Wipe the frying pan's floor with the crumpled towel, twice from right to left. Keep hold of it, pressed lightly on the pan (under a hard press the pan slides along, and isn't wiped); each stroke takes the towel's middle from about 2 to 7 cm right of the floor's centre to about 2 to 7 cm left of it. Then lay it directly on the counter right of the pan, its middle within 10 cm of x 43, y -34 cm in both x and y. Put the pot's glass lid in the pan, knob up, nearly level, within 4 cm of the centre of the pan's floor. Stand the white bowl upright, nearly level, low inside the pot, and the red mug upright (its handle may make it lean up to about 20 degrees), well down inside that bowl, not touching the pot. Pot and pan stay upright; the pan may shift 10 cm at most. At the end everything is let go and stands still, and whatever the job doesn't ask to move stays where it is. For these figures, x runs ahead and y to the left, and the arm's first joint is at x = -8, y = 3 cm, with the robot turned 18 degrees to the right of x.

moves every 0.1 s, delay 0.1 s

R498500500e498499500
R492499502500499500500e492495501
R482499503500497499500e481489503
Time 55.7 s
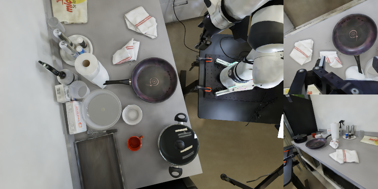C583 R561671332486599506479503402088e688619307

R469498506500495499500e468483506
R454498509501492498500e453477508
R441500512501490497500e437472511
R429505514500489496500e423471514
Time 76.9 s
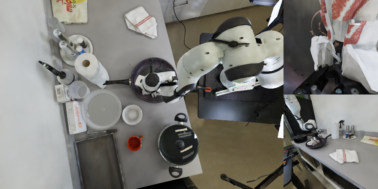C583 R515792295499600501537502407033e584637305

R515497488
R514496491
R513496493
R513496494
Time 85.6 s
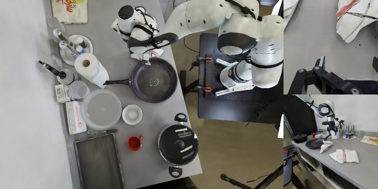C583 R485759360498600498520499402088e586637330

R511496502502500498500
R510495501
R508495501
R506496500
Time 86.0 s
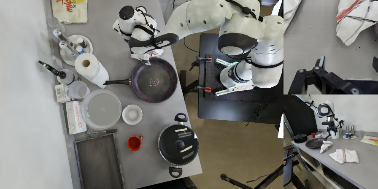C583 R487759360500600499520499402088e586636329

R503497500
hold
hold
R499502500
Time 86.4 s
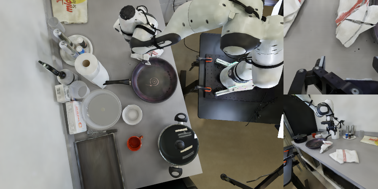C583 R488757360500600500521500402088e587635329

R499502500
R498502500
R498501500
R498501501
R498501501
R498501501
R498501501
R498501501
R498501501
R498501501
R498501501
R498501501
R502507499500508500500
R506512497500516500500
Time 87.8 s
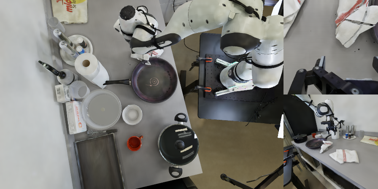C583 R488758360500600500519500402088e587635328

R510517495500523500500
R512520493500526501500
R512520492500527502500
R512520491499528502500
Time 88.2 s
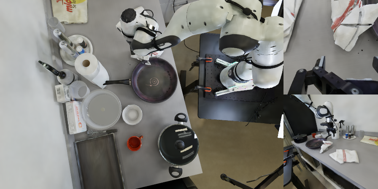C583 R491762359502600501498501400088e586636328

R511520491499528502500
R510520492499528502500
R508529493499520502500
R507538494499513503500
